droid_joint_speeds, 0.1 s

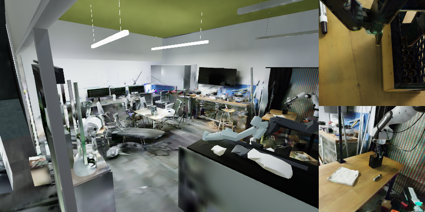R joints -8 25 -18 -108 10 132 -113, 567 -269 119, -2 1 -100, 99 -17 -3, 40. Camera -24 4896 1231, 71 -66 -25, -68 -73 0

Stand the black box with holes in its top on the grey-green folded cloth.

[-0.01, 0.01, 0.01, 0.00, 0.00, 0.01, 0.00, 0.54]
